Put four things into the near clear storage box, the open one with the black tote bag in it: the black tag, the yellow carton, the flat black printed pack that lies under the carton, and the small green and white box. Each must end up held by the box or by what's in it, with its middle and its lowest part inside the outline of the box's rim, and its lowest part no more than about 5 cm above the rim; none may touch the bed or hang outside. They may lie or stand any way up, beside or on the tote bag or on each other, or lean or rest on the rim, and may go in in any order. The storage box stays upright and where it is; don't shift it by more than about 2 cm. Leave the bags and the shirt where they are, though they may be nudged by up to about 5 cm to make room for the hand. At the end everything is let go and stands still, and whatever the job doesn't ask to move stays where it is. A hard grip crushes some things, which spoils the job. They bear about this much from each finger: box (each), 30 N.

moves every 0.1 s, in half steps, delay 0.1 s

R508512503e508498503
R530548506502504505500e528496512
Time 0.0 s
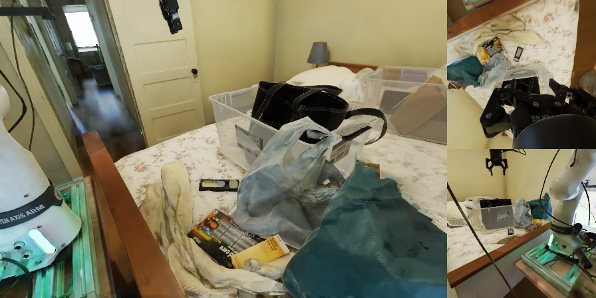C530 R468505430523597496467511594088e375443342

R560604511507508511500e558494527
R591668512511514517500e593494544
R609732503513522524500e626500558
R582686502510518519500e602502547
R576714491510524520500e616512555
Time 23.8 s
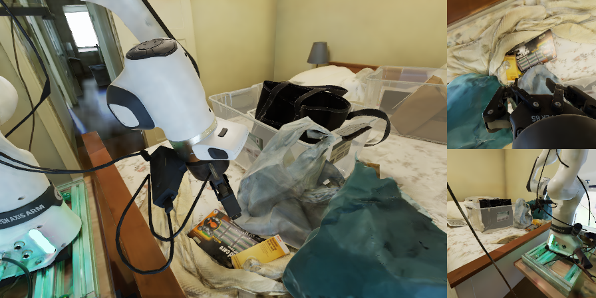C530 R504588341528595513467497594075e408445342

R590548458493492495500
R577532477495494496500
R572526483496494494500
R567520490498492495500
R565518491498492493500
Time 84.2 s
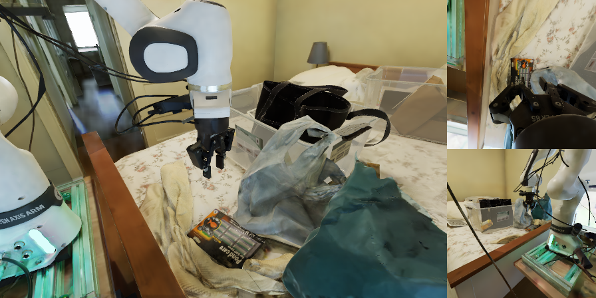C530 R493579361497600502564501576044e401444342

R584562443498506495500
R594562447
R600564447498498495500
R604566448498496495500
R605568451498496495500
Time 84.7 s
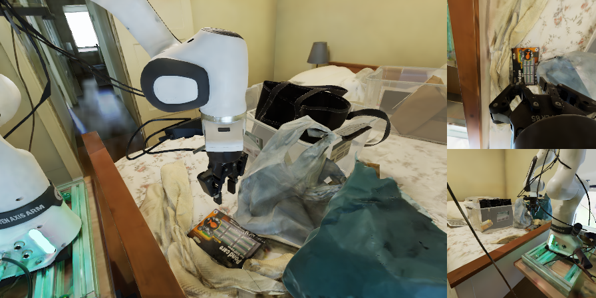C530 R500589350497600502569501572044e413447344

R603566456498494495500
R597562461498494495500
R590554469498494495500
R576540483498494495500
R570532489498494495500
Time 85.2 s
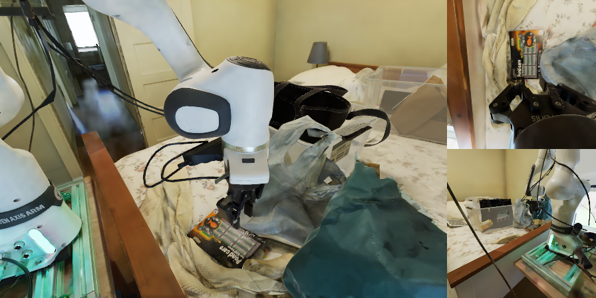C530 R509599341497600502569501572044e426453345

R564528493498494495500
R562526495498494495500
R559524496498494495500
R557524495499496496500
R556524497500496494500
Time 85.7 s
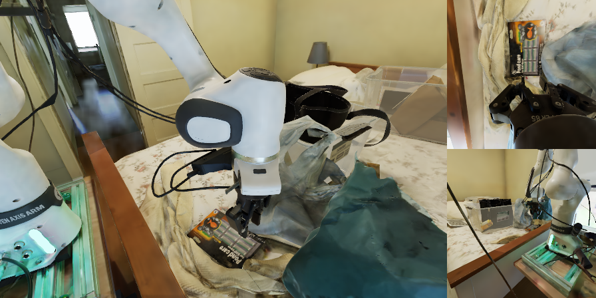C530 R513603339496600501569502572044e432456346

R556524497500496494500
R555524496500494494500
R551520501500494494500
R547516504499494496500
R544512507499494496500
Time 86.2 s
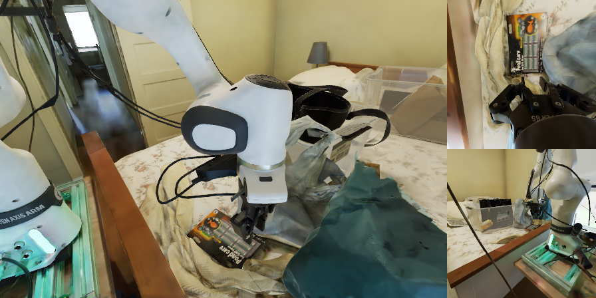C530 R515605337497600501569502572044e434458345

R543510509500494494500
R541510511499494496500
R539510510499494496500
R533510508499496496500
R525510503
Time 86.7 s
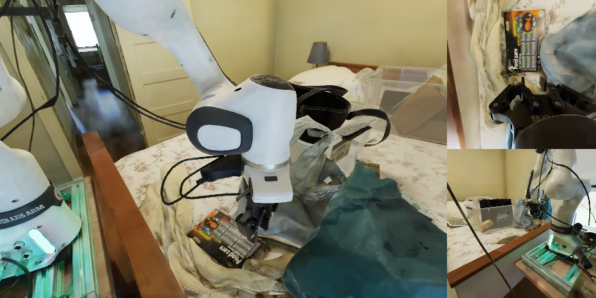C530 R519605338498600501568501573044e436459345

R513506498
R505502498
hold
R496494501
R496494501
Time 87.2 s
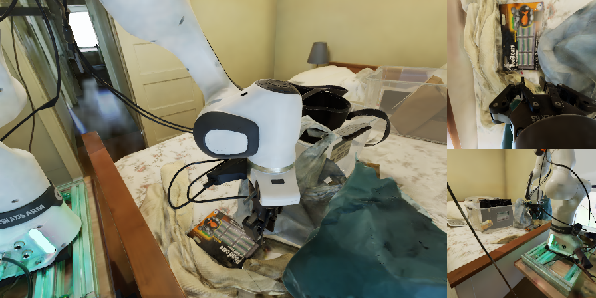C530 R521607338499600501567500574044e438461346

R496494501
R496494501
R496494501
R496494501
R496496501
R494496500
R494498500
R494498500
R494500500
R496500501
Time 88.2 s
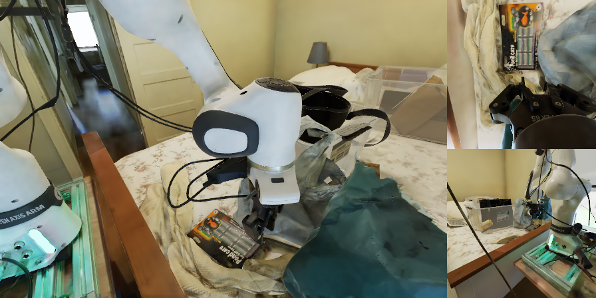C530 R521606338499600501567500574044e437460345

hold
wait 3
R501528503
R501556504
R501584503
R502604501
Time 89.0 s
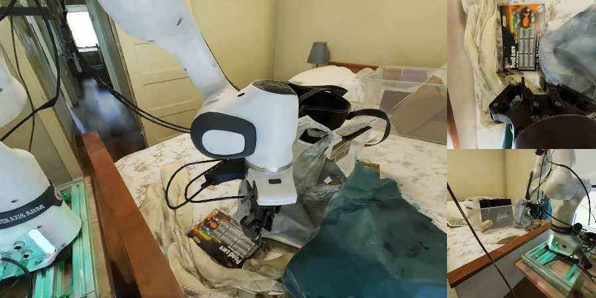C530 R520608338499600500567500574044e438461346

R504608495
R506602494
R513580494
R518562496
R501538504503510499500
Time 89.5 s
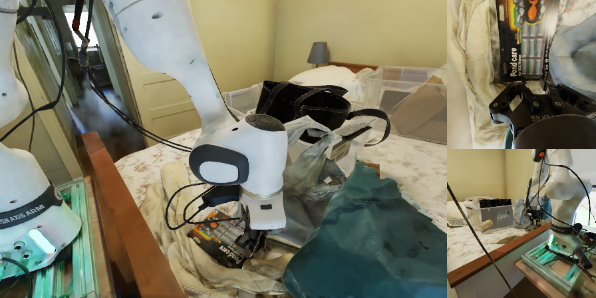C530 R517623338499600499567502574044e446468346

R480522514503518499500
R460512522503526499500
R442506526503530499500
R432500531502534501500
R426492533500534500500
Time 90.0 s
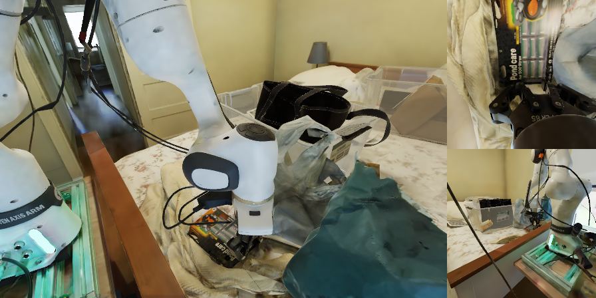C530 R512627340499600500574501567044e447469347

R429490538500538500500
R430490541501538498500
R430492547500542500500
R429494551500544500500
R430494558500546500500
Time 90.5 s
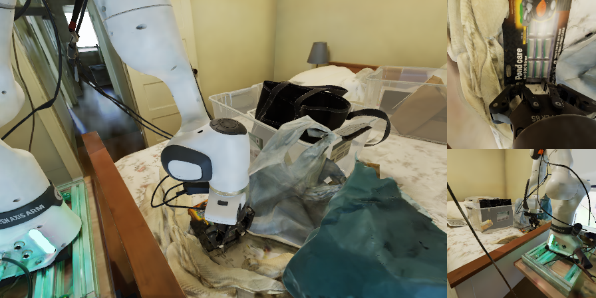C530 R500627347499600501586501550044e442465352

R433494563498546499500
R437494569499546497500
R442494573499546497500
R448494575501546498500
R453494577501544498500
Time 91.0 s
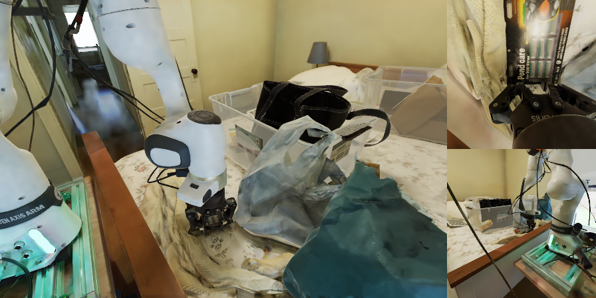C530 R488626359499600500596501527044e437463359

R472494554501532498500
R482496551501526498500
R487498548501522498500
R491500548501522498500
R495500538500518500500
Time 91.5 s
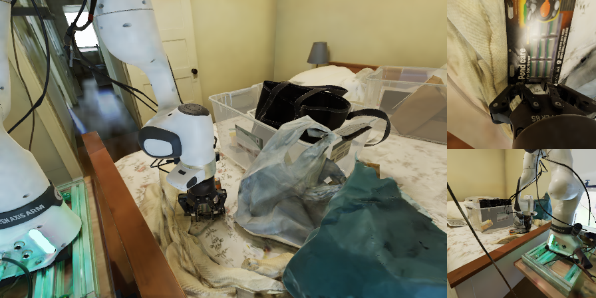C530 R482626371499600501599501510044e433462366

R498500535500512500500
R501502532500508500500
R504502529500508500500
R508502526500508500500
R510504525500506500500
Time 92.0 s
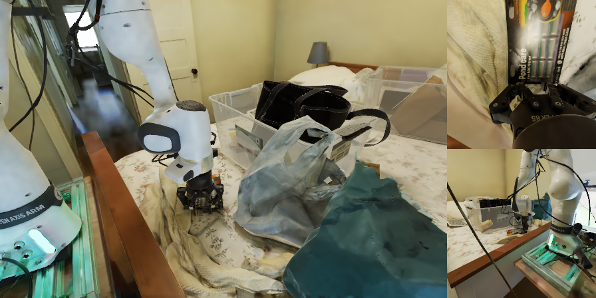C530 R480626376499600500600501508044e431462369

R510504525500506500500
R512506526500506500500
R511506523500506500500
R511506517500506500500
R511508510500506500500
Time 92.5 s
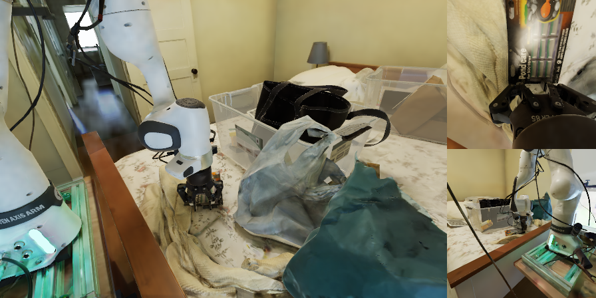C530 R480626380500600501600500508044e431462370

R512508507499508502500
R512508507499508502500
R512508507499506502500
R509510505
R506510502
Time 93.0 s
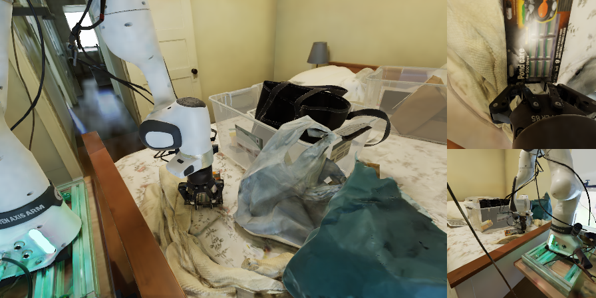C530 R481626381500600501600499506044e430462371

R502508501
R501504498
hold
hold
hold
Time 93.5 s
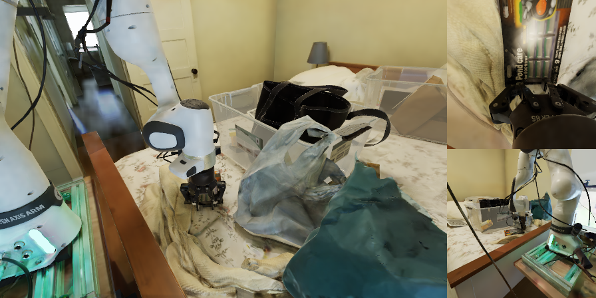C530 R482627381499600500600501505044e431463372

hold
hold
hold
hold
hold
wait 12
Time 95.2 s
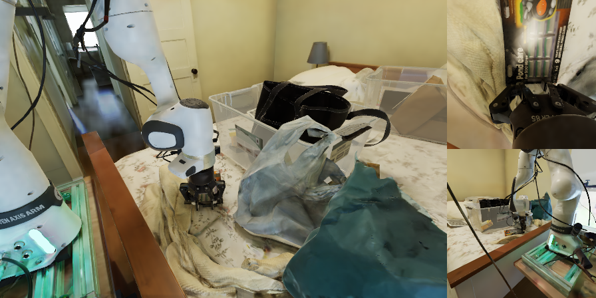C530 R481627381499600500600501505044e431463372

hold
R506504530500492500500
R511506557500482500500
R514506584501476498500
R518510598501472498500
R518514602498474499500
R517520600498476499500
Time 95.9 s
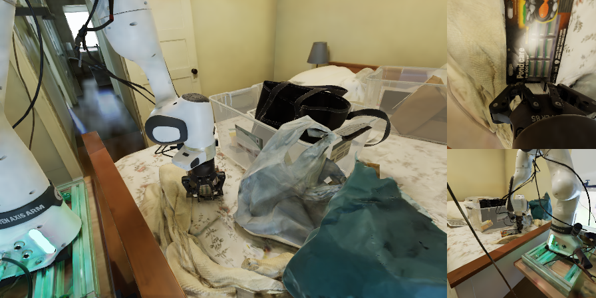C530 R482625391500600502599500517044e429463375

R518524598498476499500
R517528595496476499500
R513528594496476499500
R510526595496478499500
R507524598496478499500
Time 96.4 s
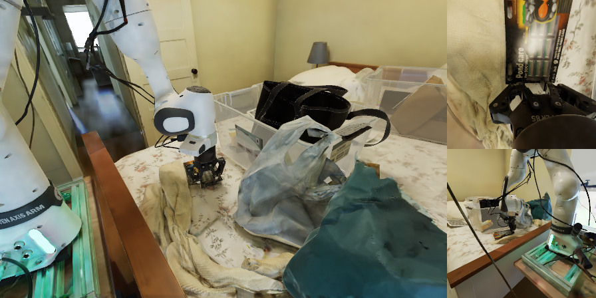C530 R482625409499600502594500533044e426465382

R503524599496478501500
R501524598496476499500
R501524598498474499500
R497524597498474499500
R494526598498474499500
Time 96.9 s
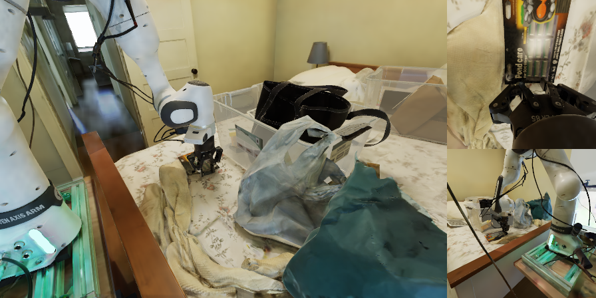C530 R480625426499600502587500549044e423468388

R486526599498474499500
R479526599498476499500
R469528597498480499500
R463528597497482501500
R459528596497484501500
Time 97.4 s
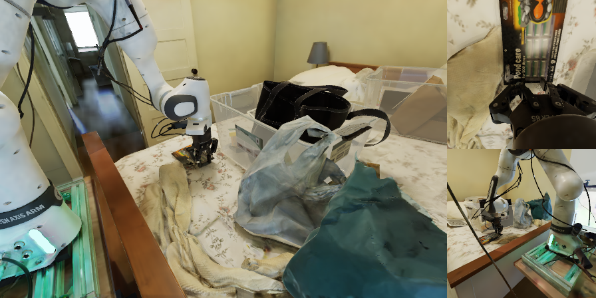C530 R476625442500600501579500562044e420471394

R457528595498484499500
R459528596500482500500
R459528596500478500500
R459528596499476502500
R459528596499472502500
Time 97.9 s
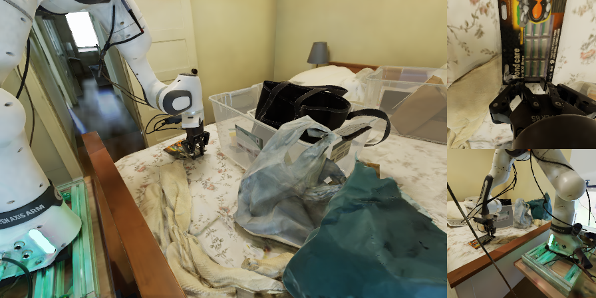C530 R467625458500600501570500572044e415474399

R455528594500472500500
R453528594500470500500
R447530589500472500500
R441530587499472502500
R434530582499474502500
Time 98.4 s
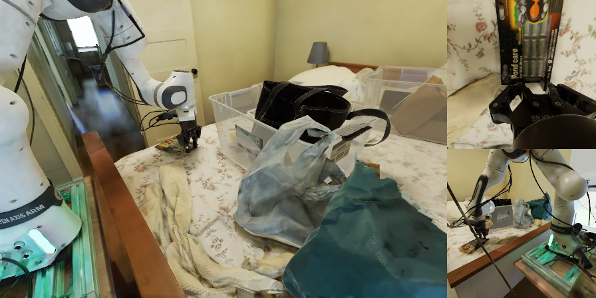C530 R458625473500600501557499582044e412478403

R431528579499476502500
R427526573499480502500
R424526568499484502500
R428526559499490502500
R432526552499494502500
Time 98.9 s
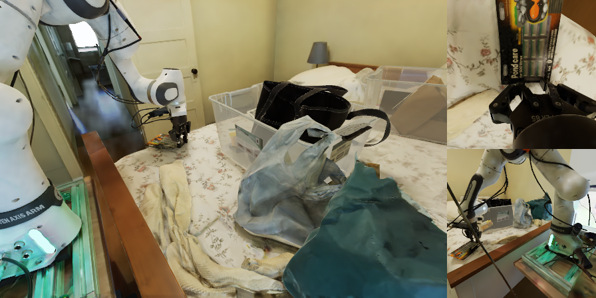C530 R445624485499600501545500589044e407480406

R447528540
R458528534
R477480522
R493434512498500499500
R497416509491488497500
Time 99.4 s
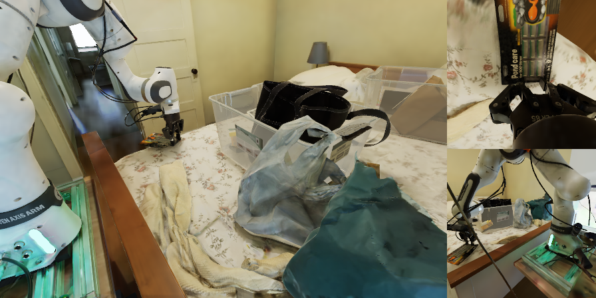C530 R437623490499600501543500590044e403480408

R494410504481474493500
R483428505476464491540
R475452510474456490540
R462478518474452490540
R453496525472450490532
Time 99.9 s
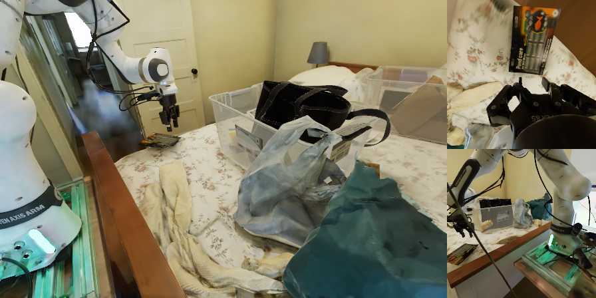C530 R436606490504599489527510596060e400474404

R444508533472450490523
R441518540472450490514
R439526546471450492505
R441532547471450492500
R440532548471450492500
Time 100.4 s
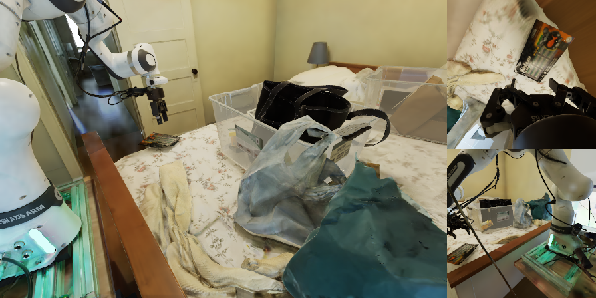C530 R425601492516595474499526596087e393478408

R437534550471448492500
R435532551470448494500
R433532550470450494500
R436536549472450494500
R440540548472450494500
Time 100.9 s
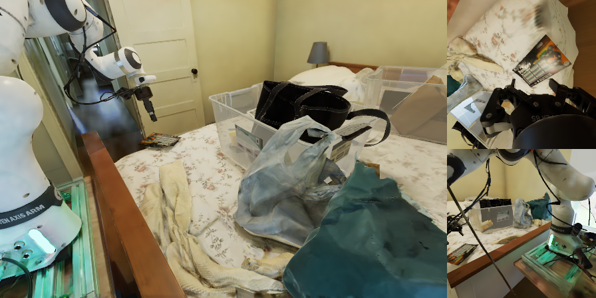C530 R414600497532588464473545585087e385488414

R445548546472450494500
R449556541470450494500
R457566538470450494500
R462574535470448494500
R470582530470450495500
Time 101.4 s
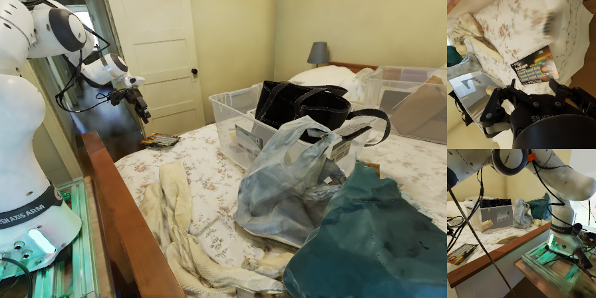C530 R405602502549578461454561565087e377500418

R476582525474454497500
R482576521477464498500
R488570517481470500500
R491562514485476501500
R493558512487478500500
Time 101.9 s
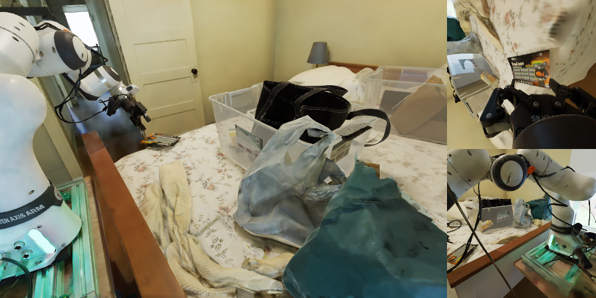C530 R402609504561570463444571543087e373512420

R492554510489480500500
R491554507489482500500
R492554505489482500500
R492554505491484501500
R494548506493488502500
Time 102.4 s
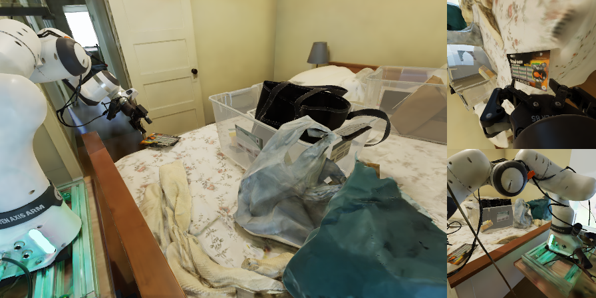C530 R402613504565567465441574533087e372516421

R494544506495490502500
R494540506497492503500
R494538506497492503500
R492536505497494501500
R492538505497494501500
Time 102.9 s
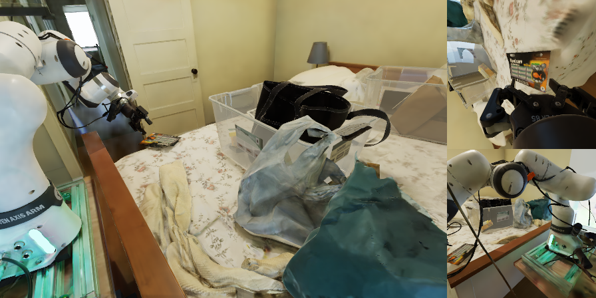C530 R402614505566567466441574531087e371518421

R494534506
R496528505
R498516506
R500504506
R501496504
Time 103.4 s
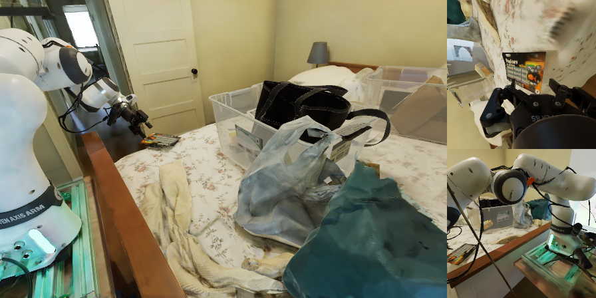C530 R401619505567566466440575528087e371523421

R501492503
R500494500
R501496498
R499498496
R499498496
R499498496
R499498496
R499498496
R499498496
R499498496
R499498496
R499500496
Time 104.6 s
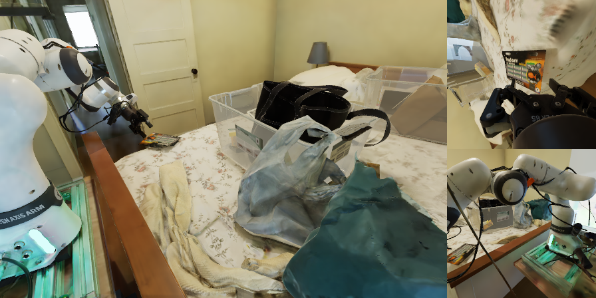C530 R402618506567567467440575529087e371523421

hold
hold
hold
hold
hold
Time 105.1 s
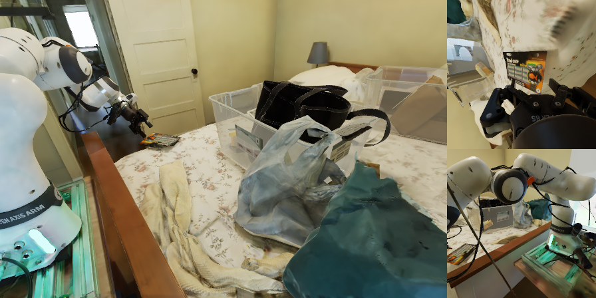C530 R402618505567566466440575528087e371522421

hold
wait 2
R512526491501498503500
R525550484501494503500
R535554479
R542544477
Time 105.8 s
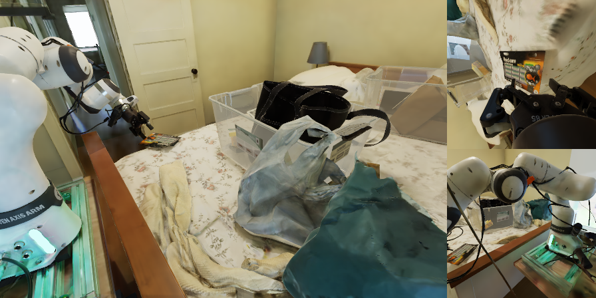C530 R403622505566568468438573527087e371521421

R544530480
R543518486
R538512488
R535510491502500494500
R533478491502500494486
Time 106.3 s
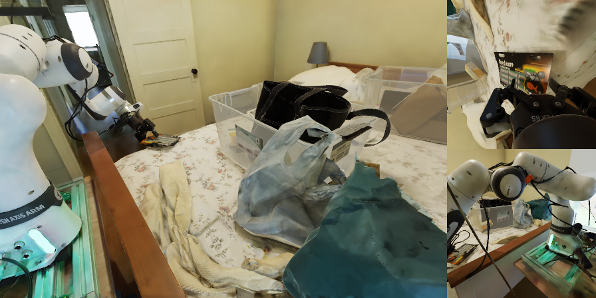C530 R409630501565568468437573527087e374519421

R535446491502498494486
R535418491502498494476
R536400488501500496485
R540396483501500496474
R546400478501500498482
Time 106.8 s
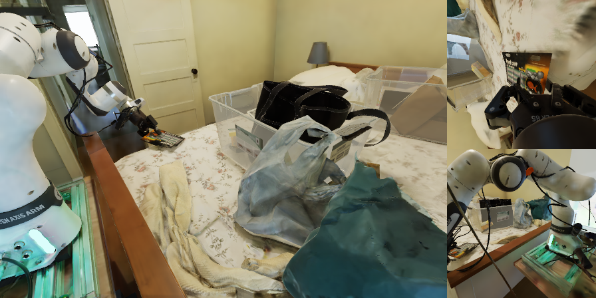C530 R414619499566568468438574528057e375509420

R549404475501498498479
R551408476499496497489
R538434482499496497490
R526460488
R515482495
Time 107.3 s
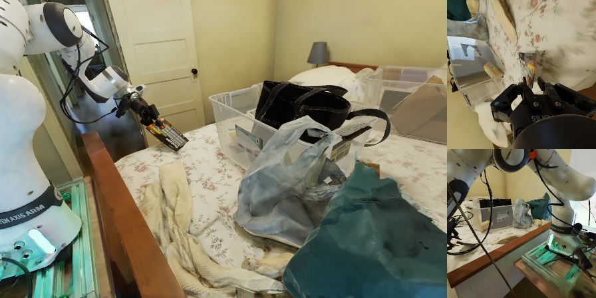C530 R420605496566568468439574529036e377496417

R513494500499494497500
R511498504499494497500
R512496509499494497500
R510494508
R506494506
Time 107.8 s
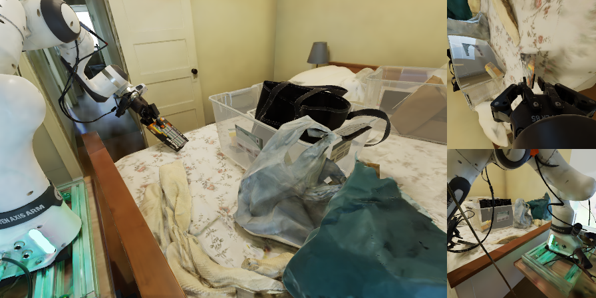C530 R421604495567567468439574528036e377494416

R504496506
R502496505
R501498503
hold
hold
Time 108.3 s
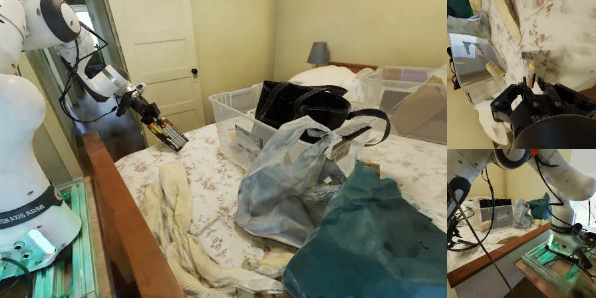C530 R422604496567567469439574527036e377493416

hold
R499500502500500500488
R499500502500500500488
R499500502500500500491
hold
hold
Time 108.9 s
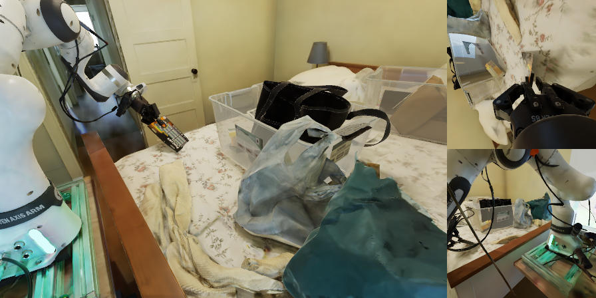C530 R422604496567567469438574527025e377493416

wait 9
R507466498
R514430497
R519394494
R524370487
R525360479
R524362470
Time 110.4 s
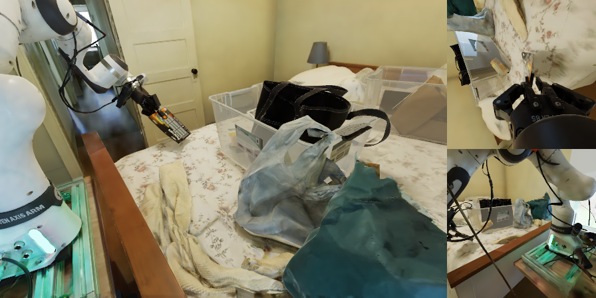C530 R425588499567568471438574527025e378487413

R518404468
R510446467
R505480470
R502498471494502498500
R501502475
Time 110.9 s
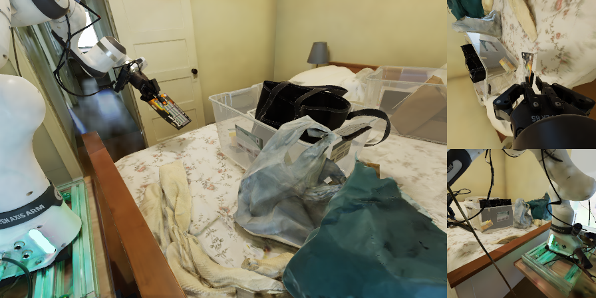C530 R427576498567568471438573528025e379480409

R501498479
R499496485
R498492489
R496492494
R495494496
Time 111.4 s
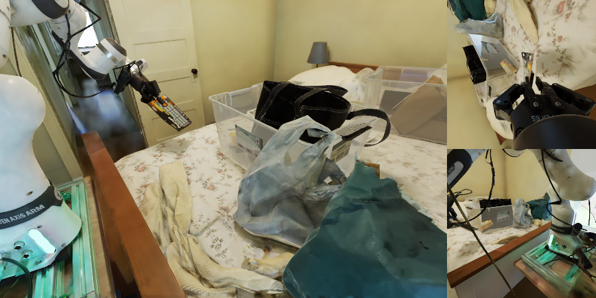C530 R427577495567567469438574526025e379479409

R496496499
hold
hold
hold
hold
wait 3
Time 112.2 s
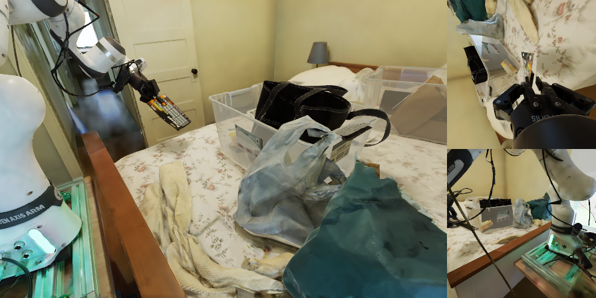C530 R427576495567567469438574526025e379478408

hold
hold
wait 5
R522460497502496505500
R543420492502490511500
R562380486504486518500
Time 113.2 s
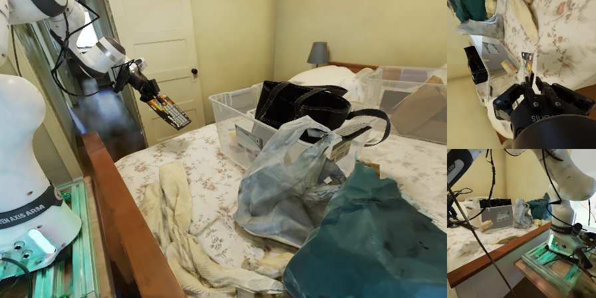C530 R428575495567567469439574527025e380477407

R571356479504482525500
R573350473505480527500
R568354471507480528500
R560366470506478530500
R554374473506478530500
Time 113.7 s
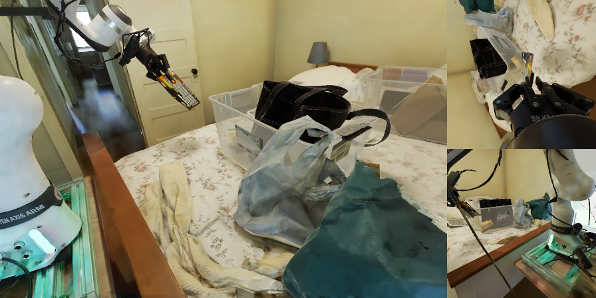C530 R443548493563574475430568524025e387464396

R558388474506478530500
R564396476506478530500
R572420477507478528500
R577436481505478527500
R578458484506480525500
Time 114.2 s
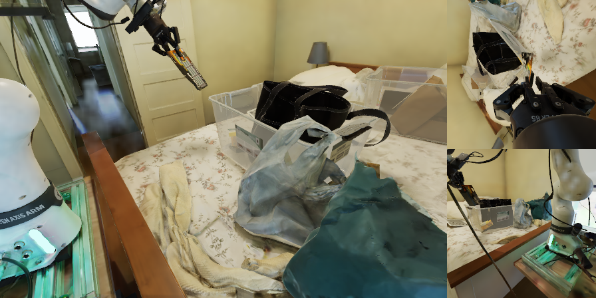C530 R457526487554582482420557518025e393455384

R579472486506480524500
R582484491507482522500
R584490492508482520500
R587494493508484518500
R589496496508484518500
